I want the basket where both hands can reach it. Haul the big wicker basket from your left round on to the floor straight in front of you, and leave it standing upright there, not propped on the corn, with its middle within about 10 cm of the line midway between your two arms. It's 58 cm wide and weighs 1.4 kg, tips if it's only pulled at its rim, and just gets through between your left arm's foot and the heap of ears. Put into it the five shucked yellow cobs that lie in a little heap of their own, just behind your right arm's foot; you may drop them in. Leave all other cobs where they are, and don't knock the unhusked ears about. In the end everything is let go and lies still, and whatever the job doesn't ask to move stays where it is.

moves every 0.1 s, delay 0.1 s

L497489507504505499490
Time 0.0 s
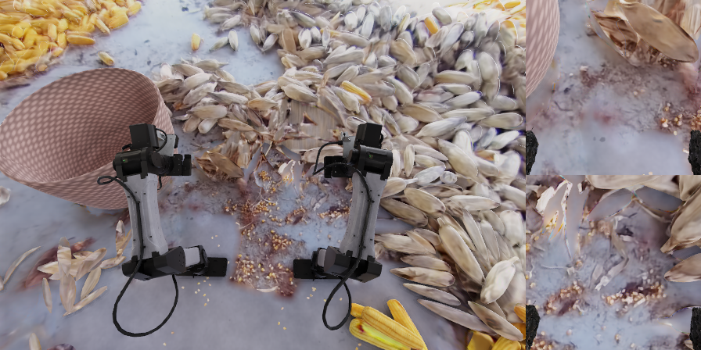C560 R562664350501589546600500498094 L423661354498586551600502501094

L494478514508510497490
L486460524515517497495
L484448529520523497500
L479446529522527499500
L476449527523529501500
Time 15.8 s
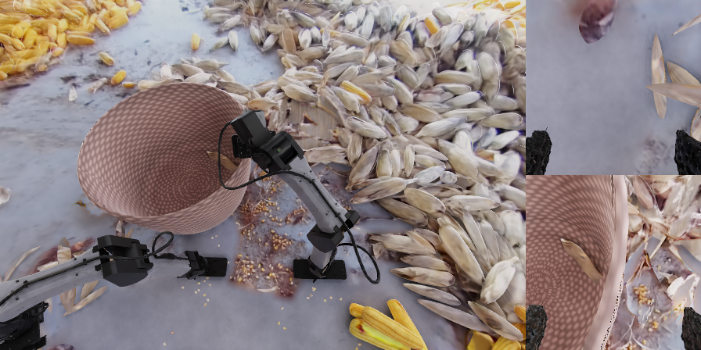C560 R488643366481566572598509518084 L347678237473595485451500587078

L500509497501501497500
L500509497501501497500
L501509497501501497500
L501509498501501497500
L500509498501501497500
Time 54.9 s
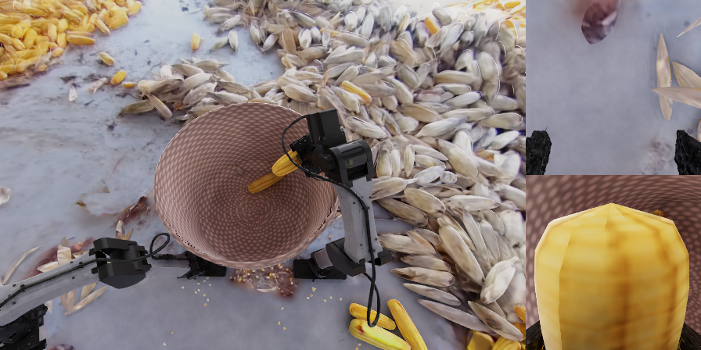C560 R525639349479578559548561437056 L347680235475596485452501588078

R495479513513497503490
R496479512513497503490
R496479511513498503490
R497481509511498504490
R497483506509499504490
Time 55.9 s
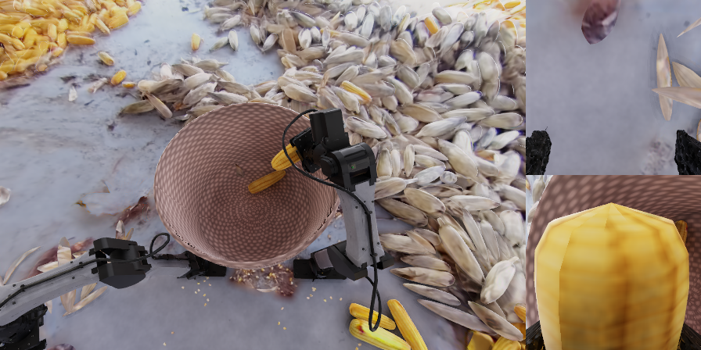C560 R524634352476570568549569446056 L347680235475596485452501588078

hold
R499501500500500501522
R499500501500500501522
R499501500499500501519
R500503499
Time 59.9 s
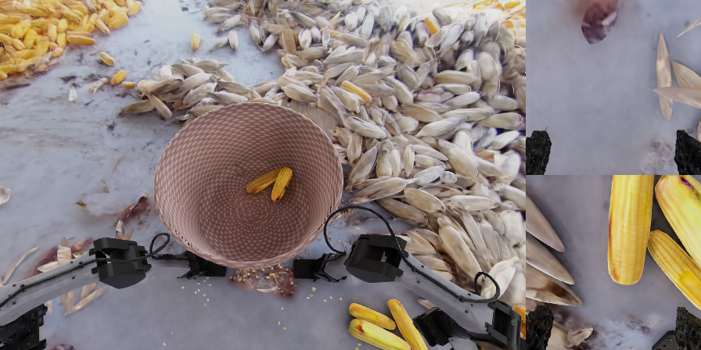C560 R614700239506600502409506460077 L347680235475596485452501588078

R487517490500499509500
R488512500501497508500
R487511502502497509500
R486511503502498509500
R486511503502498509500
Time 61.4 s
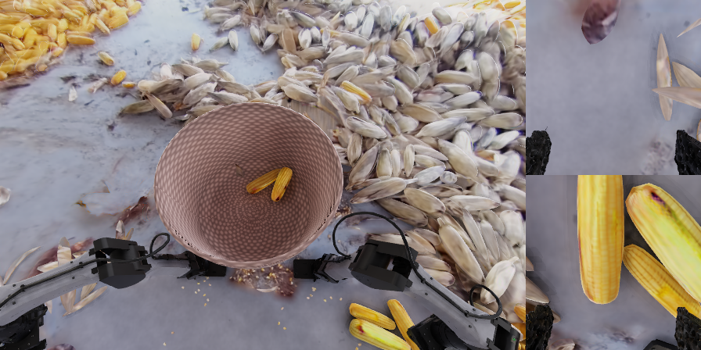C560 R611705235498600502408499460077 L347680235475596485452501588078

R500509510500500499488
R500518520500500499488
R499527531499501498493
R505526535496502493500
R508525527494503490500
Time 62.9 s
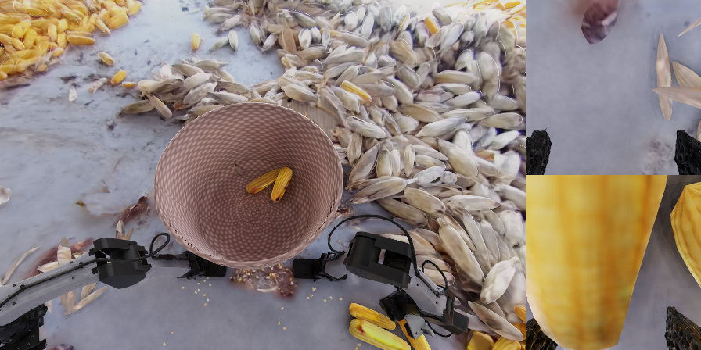C560 R606733253497600507409500458065 L347680235475596485452501588078

R507505489494503498500
R507505489494503498500
R507505489494503498500
R507504489494503498500
R505503490495503499500
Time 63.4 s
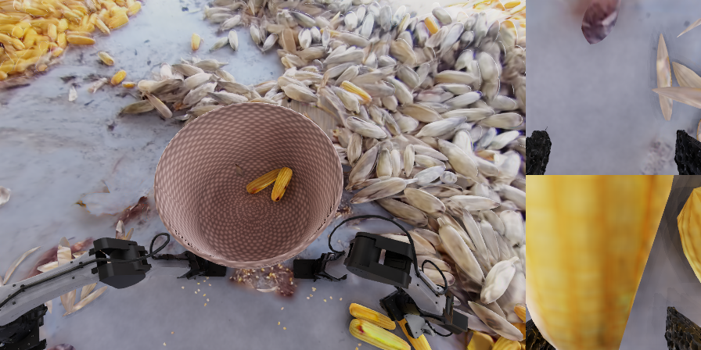C560 R607734253498600507409501458065 L347680235475596485452501588078

R504502490495503499500
R503501491496503499500
R502501491496503500500
R502500492496502500500
R502500492496502500500
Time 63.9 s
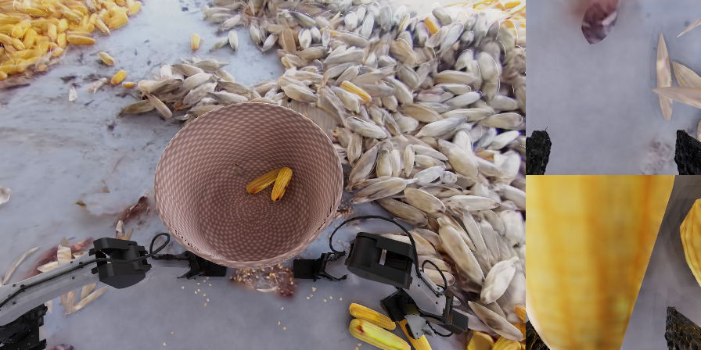C560 R608735253499600505409501458065 L347680235475596485452501588078

R502500492496502500460
R502500492496502500460
R500500492496503501460
R499500494497502501469
R499500494497502501469
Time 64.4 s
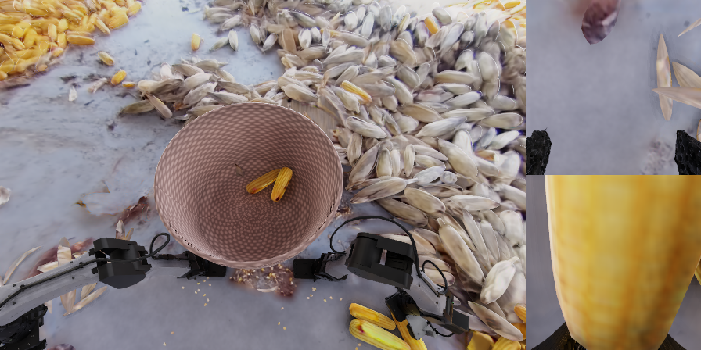C560 R609735252500600504409502458031 L347680235475596485452501588078

R499500494497502501469
R499500494497502501490
R498500494497502501490
R498500494497502501490
R498500494497502501490
R498500494497502501490
R498500494497502501490
R498500494497502501490
R498500494497502501490
R500500496497502501514
R503500499497502501509
R509500498497507501508
R517499499499511500500
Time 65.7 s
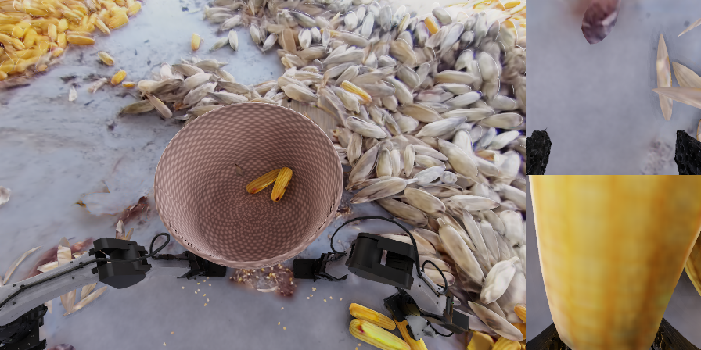C560 R608735252499600503408500460041 L347680235475596485452501588078

R524497498499514499500
R528495496499516497500
R529492497499517496500
R531492498499517496500
R527492499499512495500
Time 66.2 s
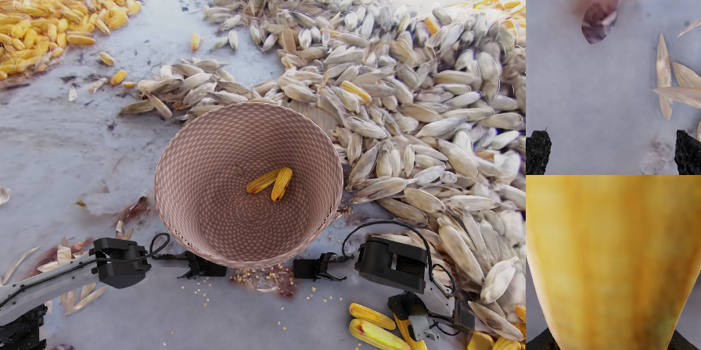C560 R612737250494600501403495477040 L347680235475596485452501588078

R523491501500507494500
R517477503501502493511
R515463503501501494511
R514449501502500494532
R508440501503500495527
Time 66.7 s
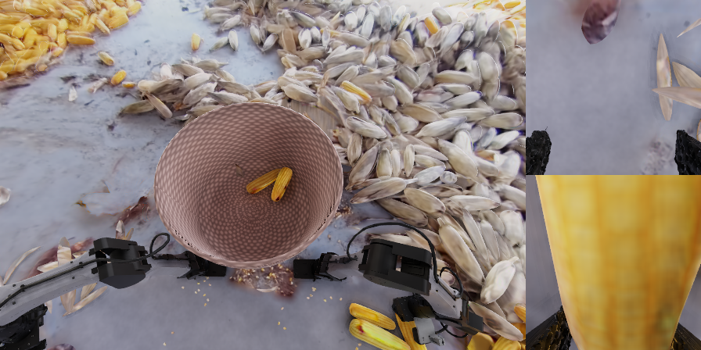C560 R617735248495600499401495486057 L347680235475596485452501588078

R503438489503500496514
R498440477504502497500
R492444467504502499500
R488449466505500500500
R485458473506498501500
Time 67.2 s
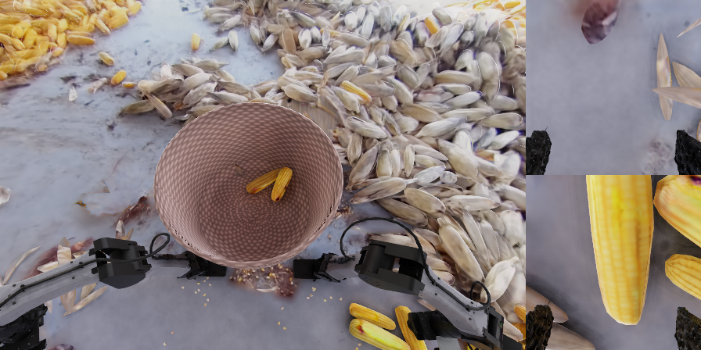C560 R619715235501600495400501495077 L347680235475596485452501588078

R484466480507496502500
R488477495507495502500
R494484506507494501500
R498489514507493500500
R501490513506494499500
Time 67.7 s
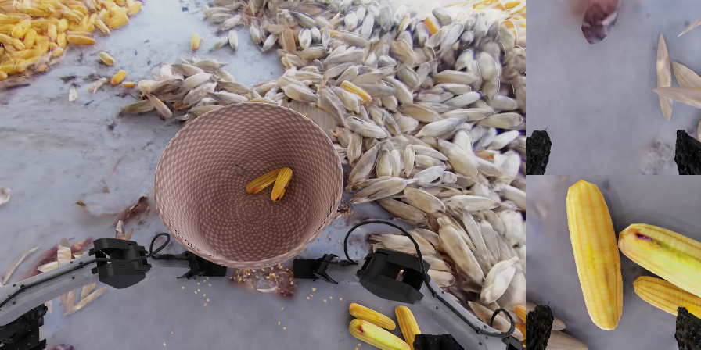C560 R614707224498600496400498499077 L347680235475596485452501588078

R503489512505494498500
R504489511505494497500
R504491510504495497500
R504495509504497497500
R503497507503499498500
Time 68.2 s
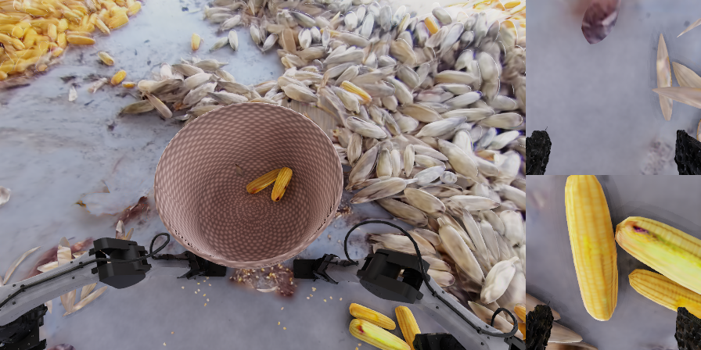C560 R613706226497600499400497494077 L347680235475596485452501588078

R503497504
R502497502
R502498501
hold
hold
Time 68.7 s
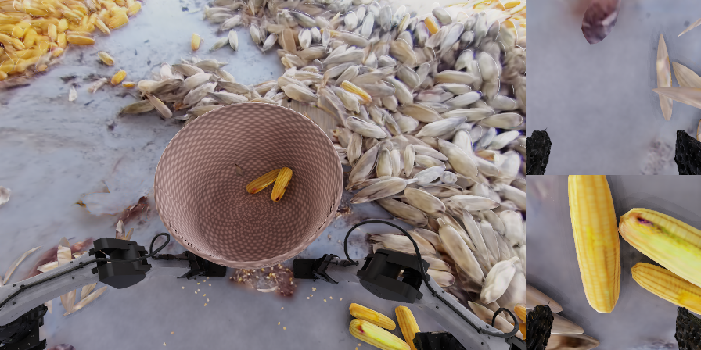C560 R614705227499600501400499494077 L347680235475596485452501588078

hold
R506510504499498499500
R511521509499496499500
R514536514499494499500
R515547517498493499500
R514550512498495498500
R513548505497497496500
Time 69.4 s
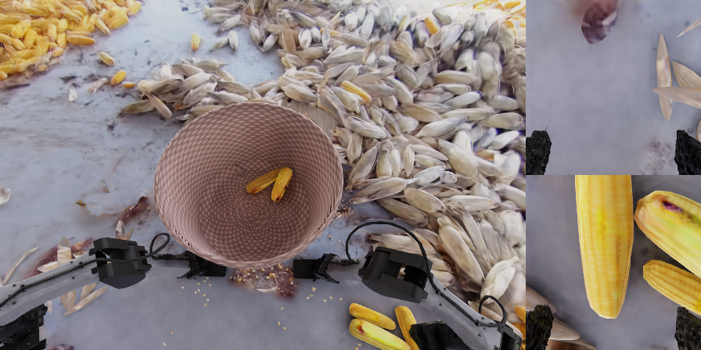C560 R617714233497600502401497486077 L347680235475596485452501588078

R511545498497499496500
R508545495497501497500
R507540496498501498500
R505536497
R504531497
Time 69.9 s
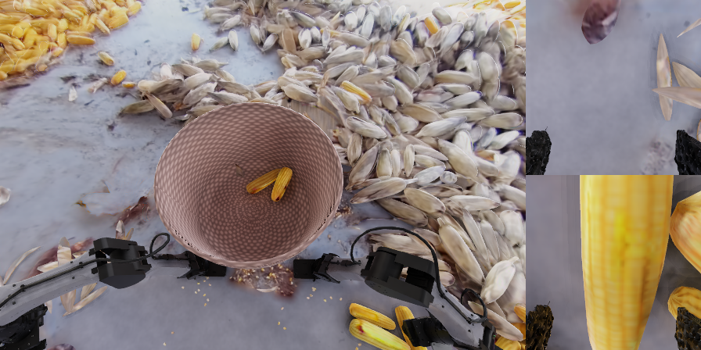C560 R619728234499600500401499483077 L347680235475596485452501588078

R503529498
R501524499
R499520500
R498516501
R497515501
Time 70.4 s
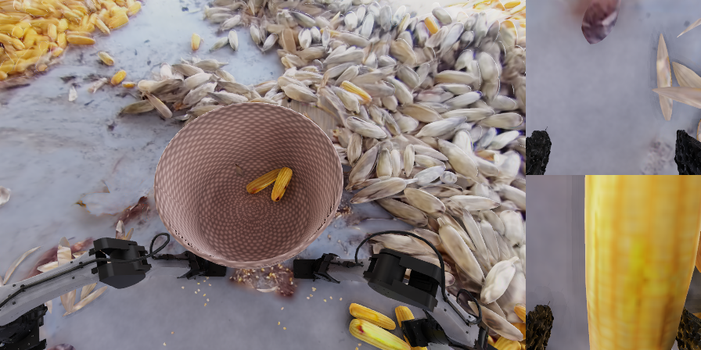C560 R621732233501600499401501483077 L347680235475596485452501588078

R496515502
R496514502
R496512502
R499507501
R500503500
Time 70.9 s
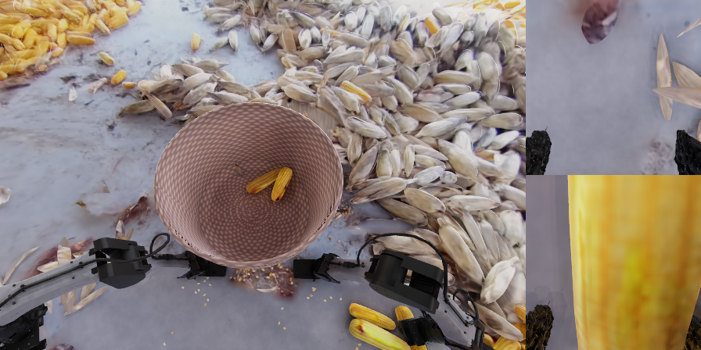C560 R620735234500600500401500483077 L347680235475596485452501588078

hold
hold
hold
hold
R499500500500500500460
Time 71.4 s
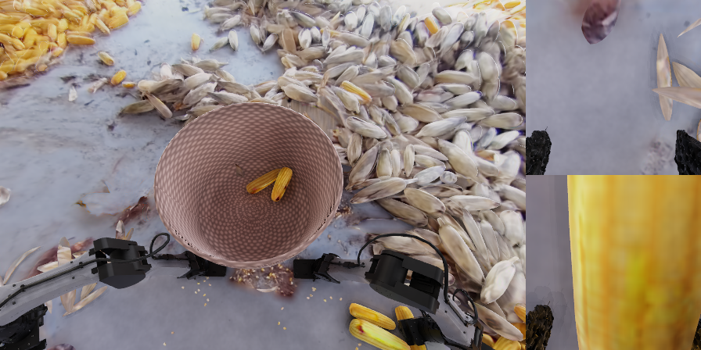C560 R620736234500600499401500484077 L347680235475596485452501588078

R499500500500500500460
R501499500500500500460
R502499500500500499460
R503499499500500499460
R503499499500500499460
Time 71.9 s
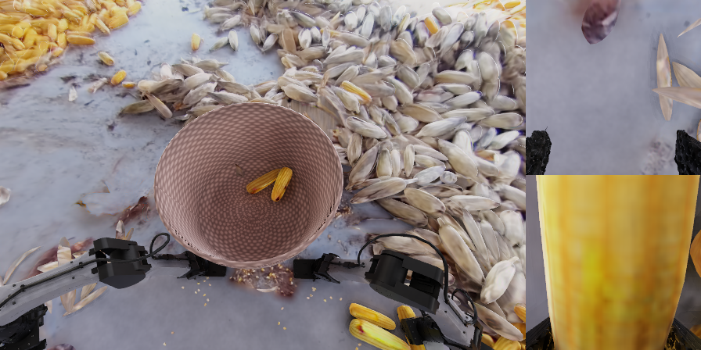C560 R619736234499600499401498484052 L347680235475596485452501588078

R502499499
R502499499
R502499499
R502499500
R502499500
R502499500
R502499500
R502499500
R502499499
R502499499
R502499499
R502499499
R502499499
R502499499
R502499499
hold
R501484500
R501470500
R499448500
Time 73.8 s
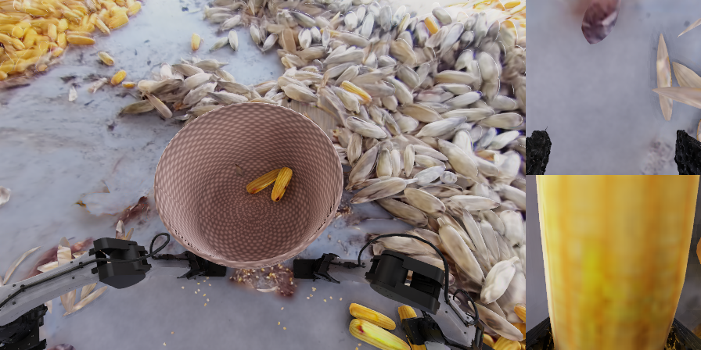C560 R621735234500600500401500485052 L347680235475596485452501588078

R493431503
R487420519501496501490
R483413535502494500490
R480418554504490499490
R479425566506488499490
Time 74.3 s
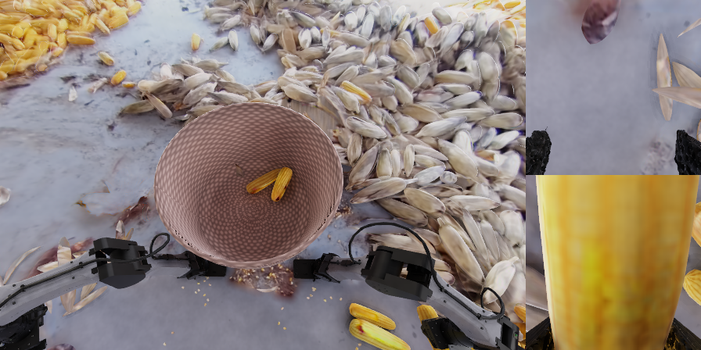C560 R626712236506600500402506481052 L347680235475596485452501588078

R477436573508487498490
R477442574508488497490
R477445574508488495490
R478446574508488492490
R477448573509488491490
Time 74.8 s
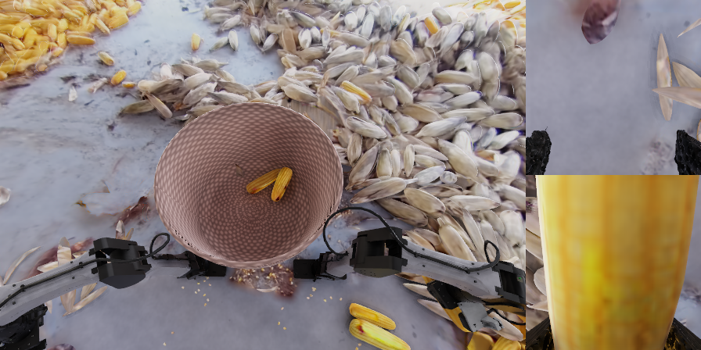C560 R626691265513599511409516461052 L347680235475596485452501588078

R476449573510487490490
R476450571510487490490
R476451571510487489490
R473452569511487489490
R471451567512486489490
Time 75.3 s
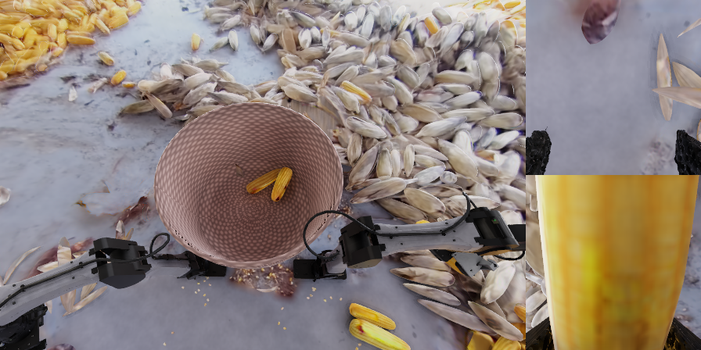C560 R624674296521594527424533444052 L347680235475596485452501588078

R467450564512486489490
R466449562513486488490
R460449558513485489490
R456448555514485489490
R449447548514484489490
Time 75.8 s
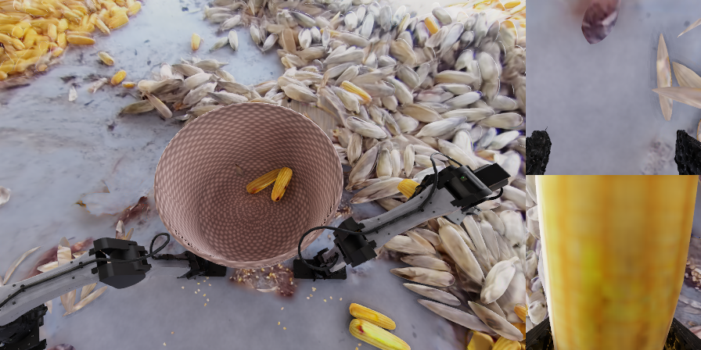C560 R614658326522586545445549432052 L347680235475596485452501588078

R444448543514483489490
R436450532514483489490
R431450523514483489490
R425452512514481489490
R425453505515481489490
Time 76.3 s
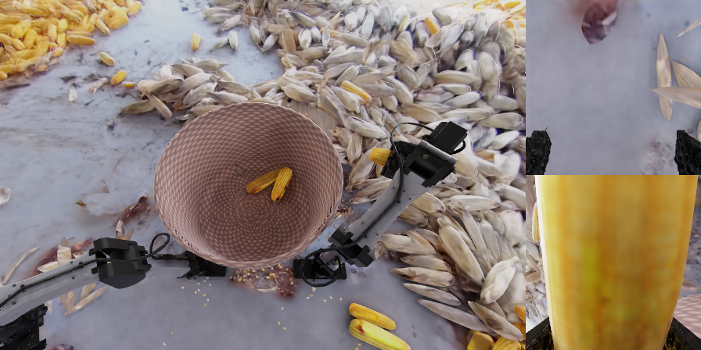C560 R590643347513577562472563428052 L347680235475596485452501588078

R424461498513479490490
R425467495512477491490
R427476492509475491490
R429482491508473491490
R430490489507472492490
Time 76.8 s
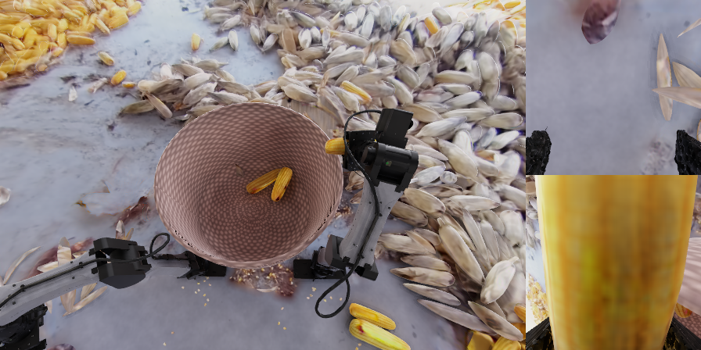C560 R554634352488570570506571430052 L347680235475596485452501588078

R431494489507472492490
R438497489506474493490
R445500492506476493490
R459501497507482494490
R467503503507485494490
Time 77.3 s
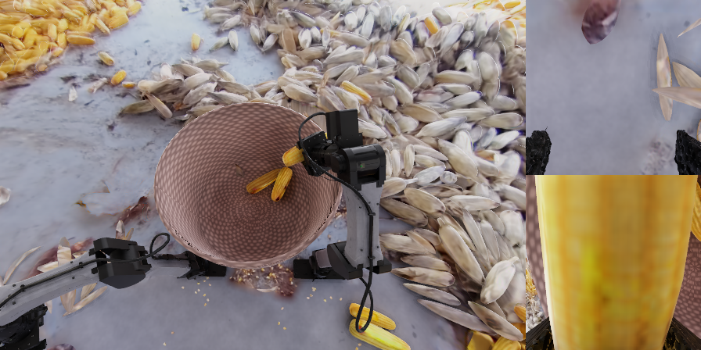C560 R522636347461572558538569439052 L347680235475596485452501588078

R483500509508493495490
R496495512510498496490
R504492512510501497490
R505490510510502497490
R505490510510501497490
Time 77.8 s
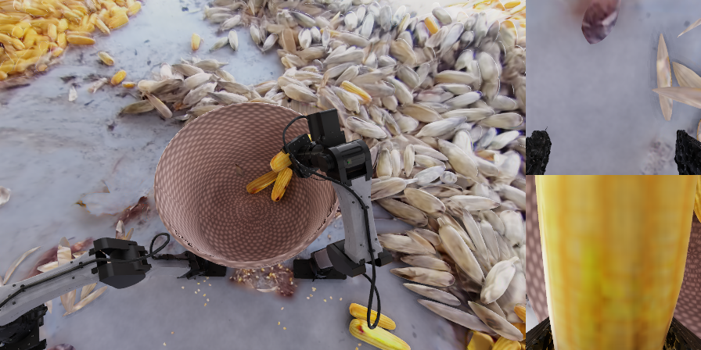C560 R515638346457574552547567442052 L347680235475596485452501588078

R505490510510501498490
R504490508509501498490
R503492505507501499490
R503492502506501500490
R502494499504500501490
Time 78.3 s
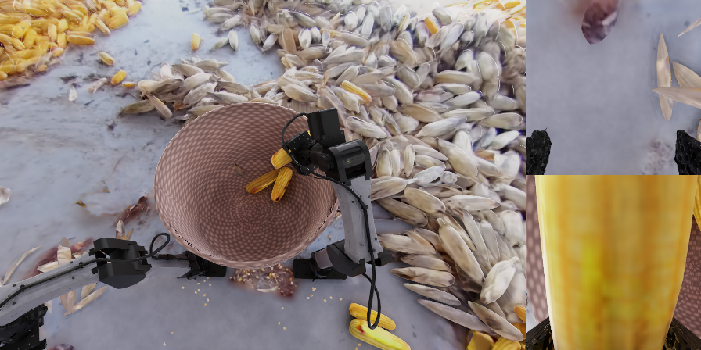C560 R516637349460572556548569446052 L347680235475596485452501588078

R501496498
R500498498
hold
R499502500
hold
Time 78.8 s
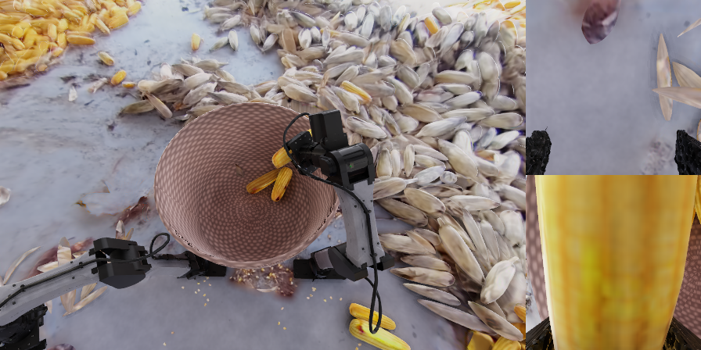C560 R516636349460570559548571449052 L347680235475596485452501588078

hold
hold
hold
R499500500499500500526
R500500500499500500526
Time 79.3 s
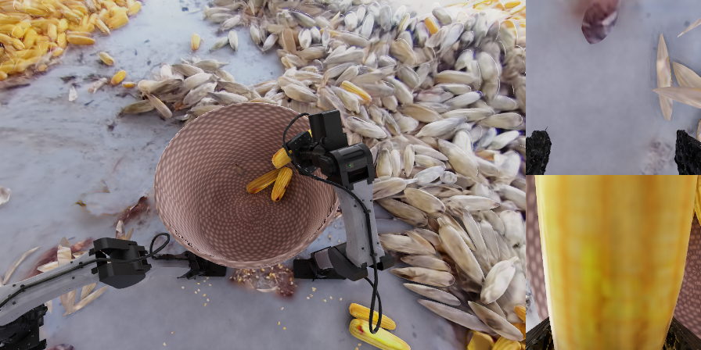C560 R516636349460570559548571448053 L347680235475596485452501588078

R500500500499500500523
hold
R500502498
R500503498
R515499499500504497500
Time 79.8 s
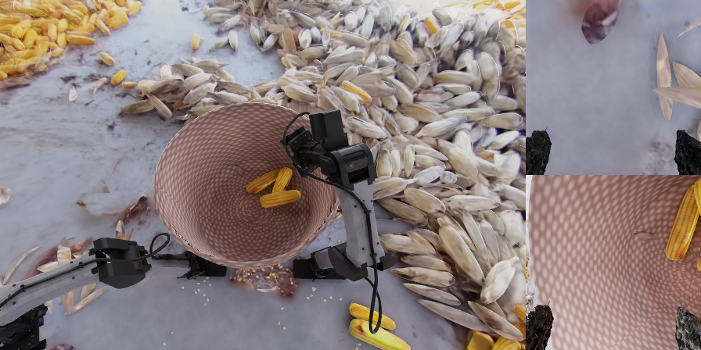C560 R516635349459569560547572450077 L347680235475596485452501588078

R529496500502507495500
R552492500504513492500
R567490499506517489500
R578493495504520485500
R581496491503521483500
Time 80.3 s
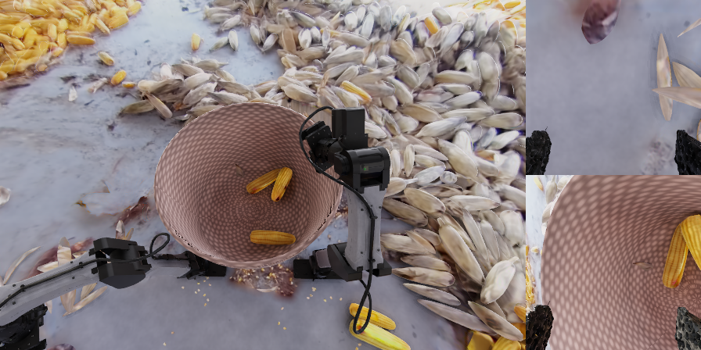C560 R533630352473566571543574448077 L347680235475596485452501588078

R583506488498521483500
R583516487493521483500
R580527486488519486500
R577535485484517489500
R574546483480515493500
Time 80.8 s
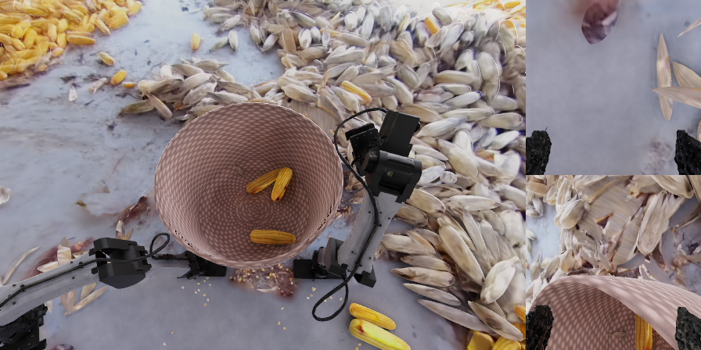C560 R568630348510567573536566434077 L347680235475596485452501588078

R571549482479513497500
R568553478478511501500
R566553475479510503500
R559553464480508505500
R552552456481507507500
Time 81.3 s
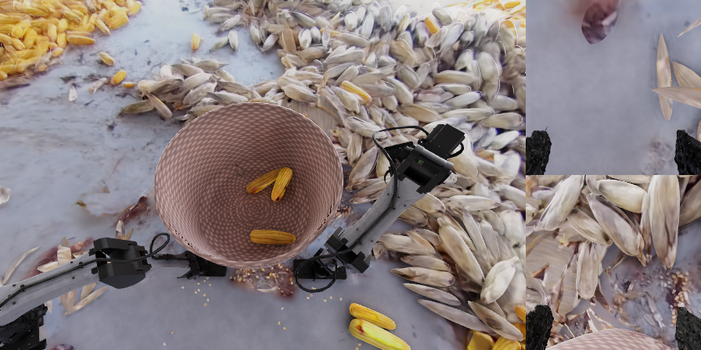C560 R599646338528581552519548414077 L347680235475596485452501588078

R542550446483506508500
R534549441484506509500
R524548435486505510500
R518545431487505510500
R510543428488505511500
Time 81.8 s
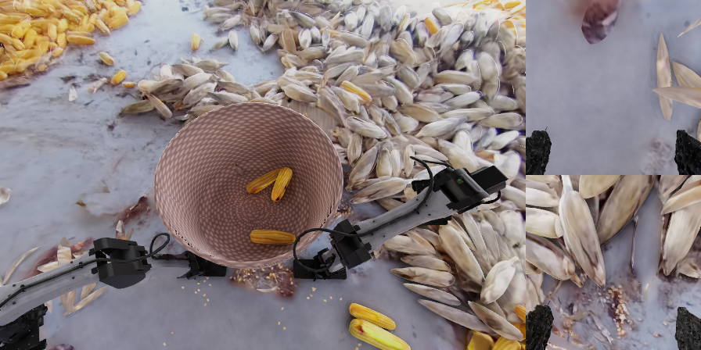C560 R617663313528591530500531405077 L347680235475596485452501588078

R503539427488504510500
R495536425489504510500
R489535423489504511500
R482533422489505511500
R476531423489504511500
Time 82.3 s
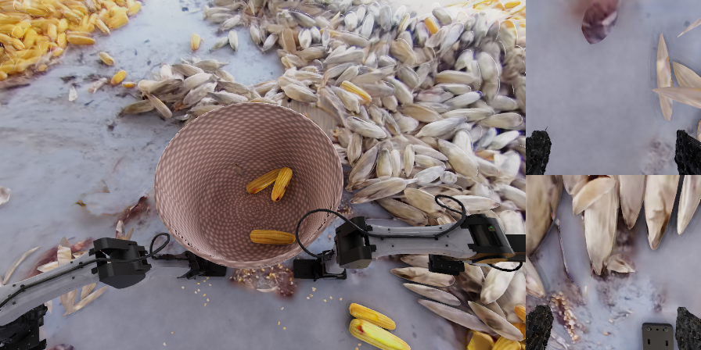C560 R619676282520597516483520403077 L347680235475596485452501588078

R471532424490504512500
R468532425490504512500
R465535428492504513500
R464539430494503514500
R465544434496503514500
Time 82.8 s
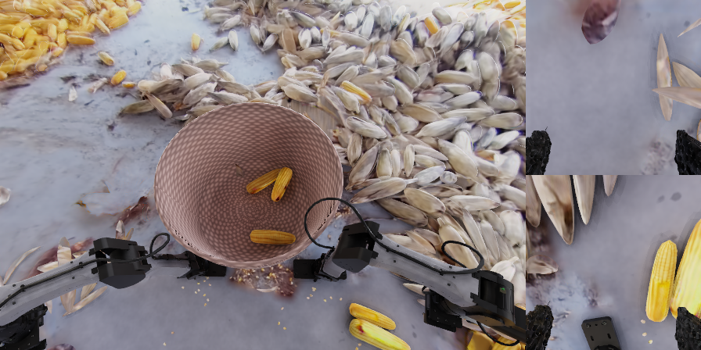C560 R610686250513599503469507405077 L347680235475596485452501588078

R466547438498502514500
R469543450499501512500
R472538459500500510500
R480526479501499508500
R485518493502498507500
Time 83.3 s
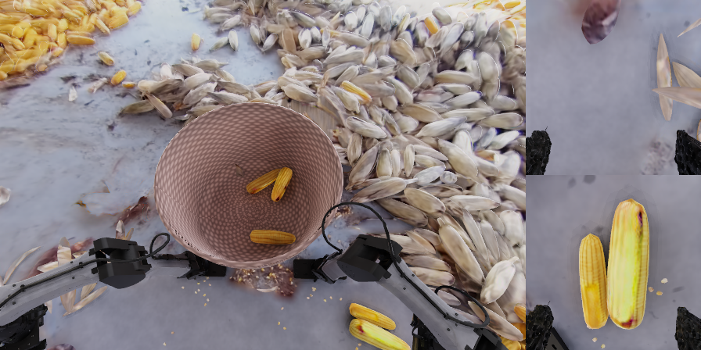C560 R600699226504600498461500408077 L347680235475596485452501588078

R488512503503498507500
R488512506504499507500
R487512508504499507500
R487512508505500507500
R489509507504500506500
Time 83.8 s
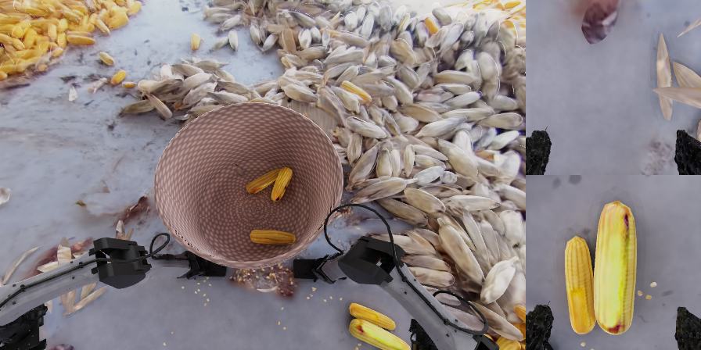C560 R599701224503600497463498407077 L347680235475596485452501588078

R492505505503500505500
R493503505503500504500
R494502505503500503500
R495501505502500502500
R497501503
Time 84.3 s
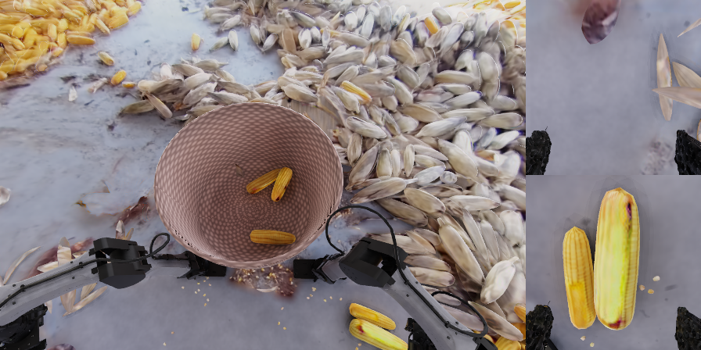C560 R597703225500600499463499407077 L347680235475596485452501588078

R498500502
hold
hold
hold
R509510494500500499494
R516522489500501499494
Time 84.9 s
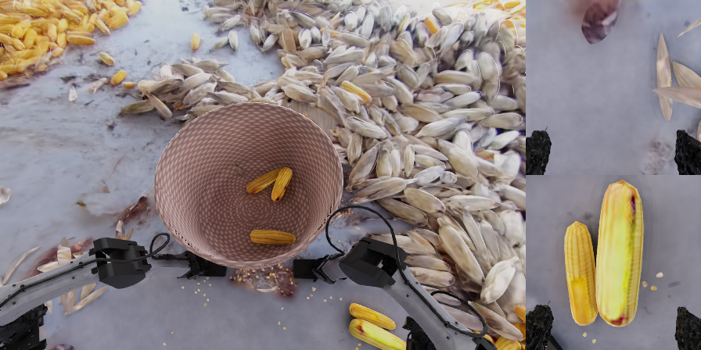C560 R597704226498600500463499407076 L347680235475596485452501588078

R525537484
R533547479499501497500
R532547480497502496500
R532544483496502494500
R527541487496502494500
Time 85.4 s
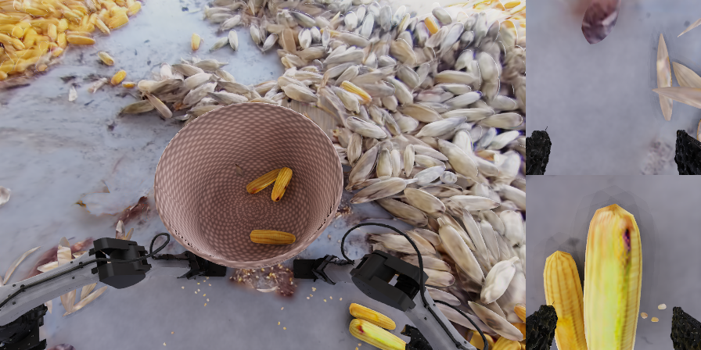C560 R601719222494600504463502407072 L347680235475596485452501588078

R524541489496502494500
R516536492496502494500
R511530495496502494500
R505518497496502494500
R501511497496502494500
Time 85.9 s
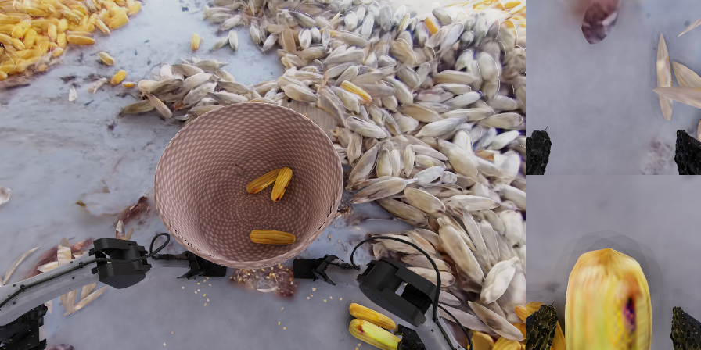C560 R602734221494600504463501407072 L347680235475596485452501588078

R498504498496502494500
R495499499496501494500
R494494497495501493500
R492494498496500494500
R498494496496500494500
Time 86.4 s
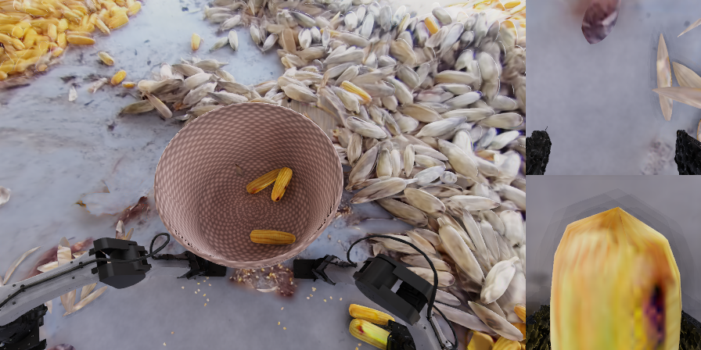C560 R597738224494600504462501408072 L347680235475596485452501588078

R504493495496500494500
R508493493496500494500
R509493493496500494500
R509493493496500494500
R509493493496500494500
